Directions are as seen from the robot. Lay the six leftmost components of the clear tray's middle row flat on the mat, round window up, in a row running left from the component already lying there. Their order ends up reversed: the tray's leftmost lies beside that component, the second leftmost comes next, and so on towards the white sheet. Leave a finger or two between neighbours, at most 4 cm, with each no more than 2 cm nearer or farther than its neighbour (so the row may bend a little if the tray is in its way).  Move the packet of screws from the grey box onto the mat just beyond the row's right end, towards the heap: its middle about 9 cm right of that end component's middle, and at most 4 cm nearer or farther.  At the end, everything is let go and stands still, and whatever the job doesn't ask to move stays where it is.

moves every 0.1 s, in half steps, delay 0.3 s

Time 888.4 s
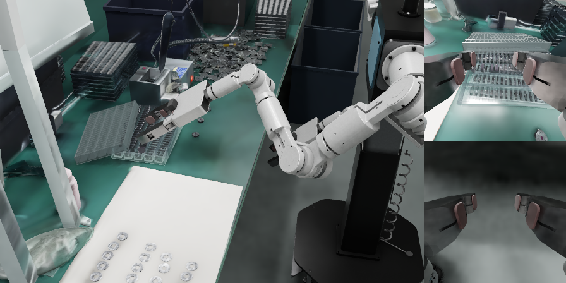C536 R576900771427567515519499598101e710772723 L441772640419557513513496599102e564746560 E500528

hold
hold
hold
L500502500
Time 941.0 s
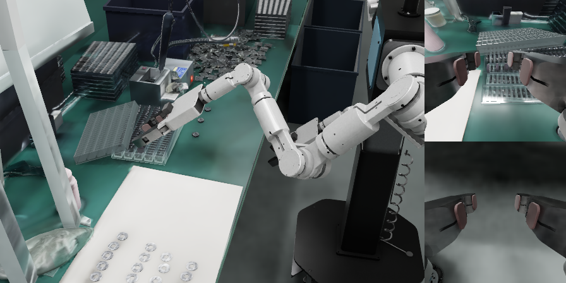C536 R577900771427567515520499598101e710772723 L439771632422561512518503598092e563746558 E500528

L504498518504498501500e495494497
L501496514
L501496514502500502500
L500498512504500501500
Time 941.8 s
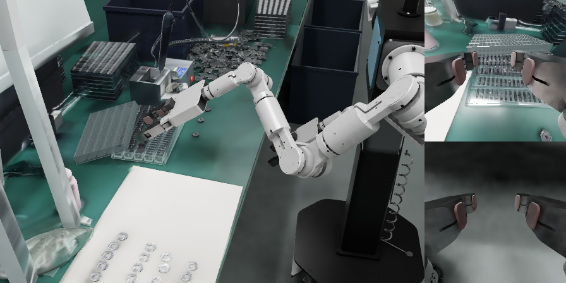C536 R577900771427567515520499598101e710772723 L439770638420558514515497599092e563746560 E500528

L501504506
L501504504
L501502506502500500500
L501502506
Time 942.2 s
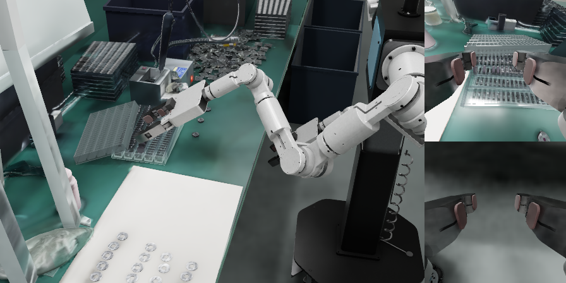C536 R577900771427567515520499598101e710772723 L439770640419557514515497599102e564747561 E500528

L501502506
L499502506500498502500
L499502506
L503504505e497498496
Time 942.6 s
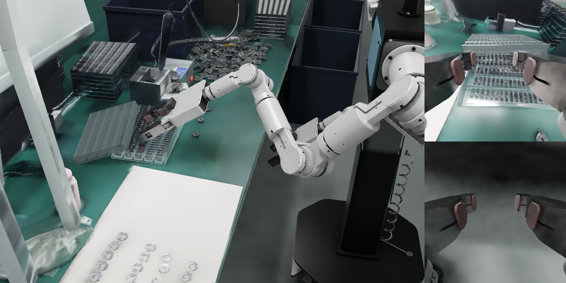C536 R577900771427567515520499598101e710772723 L440771641419557514515496599101e564747562 E500528

L501502504e497498495
L498502502
L500506500
L500506500
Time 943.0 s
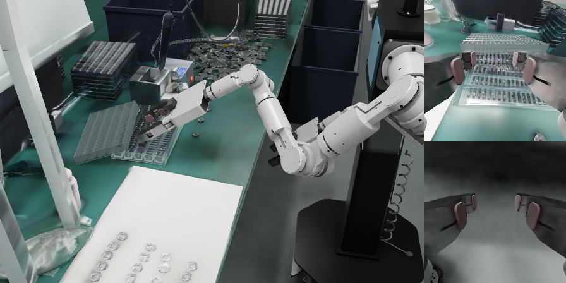C536 R577900771427567515520499598101e710772723 L440772642419557514514496599101e565747562 E500528

hold
hold
hold
hold
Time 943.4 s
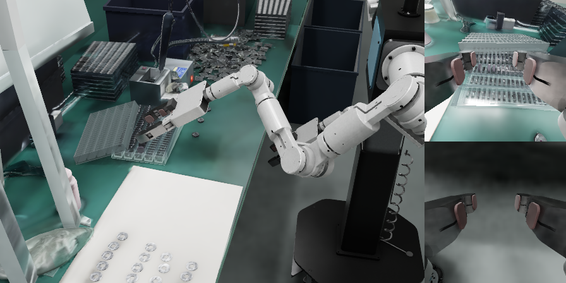C536 R577900771427567515520499598101e710772723 L440773643419557514514496599101e565747562 E500528

hold
L500500502
L499502504
L499502506
L501502506
L501502504
L500504500
L500506500
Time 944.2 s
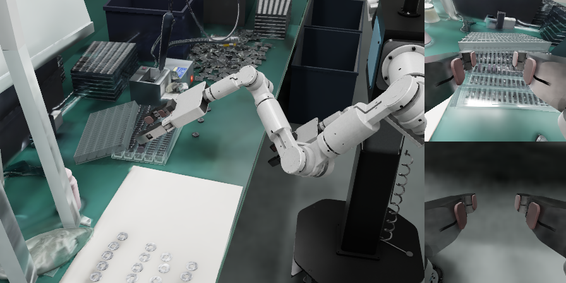C536 R577900771427567515520499598101e710772723 L440773643419557514514496599101e565747562 E500528

hold
L500504500
L500504500
L500506500
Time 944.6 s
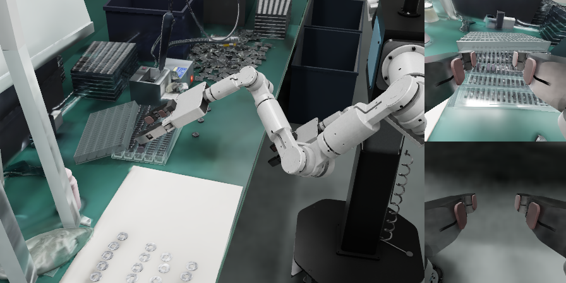C536 R577900771427567515520499598101e710772723 L440774643419557514514496599101e565747562 E500528

hold
L500502502
L500504502
hold
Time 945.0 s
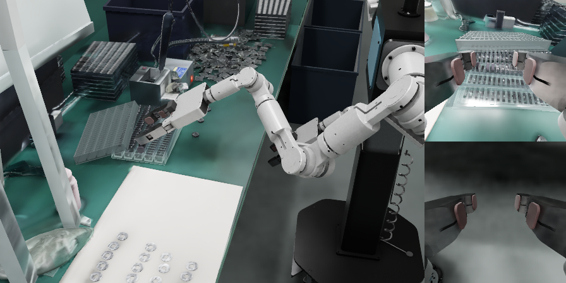C536 R577900771427567515520499598101e710772723 L440775643419557514514496599101e565748562 E500528

hold
hold
hold
hold
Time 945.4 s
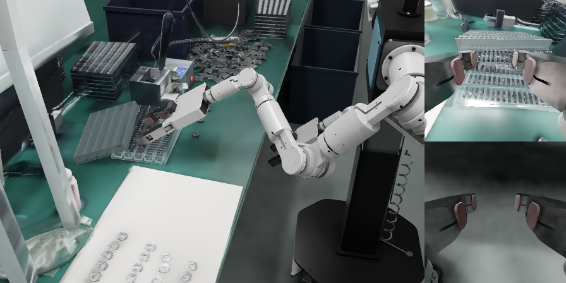C536 R577900771427567515520499598101e710772723 L440776643419557514514496599101e565748562 E500528

L498502500
L496502501
L496500501
L496500501
L496500501
L496500501
L496500501
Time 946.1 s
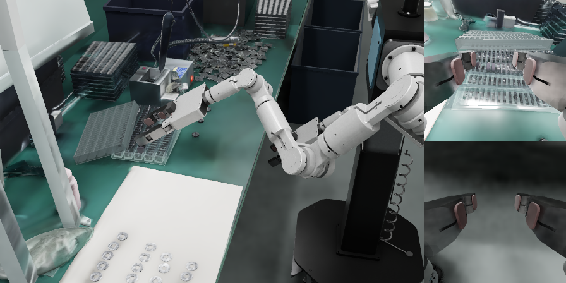C536 R577900771427567515520499598101e710772723 L439776643419556514514496599101e565748562 E500528

L496502501
L496502501
L496502501
L496502501
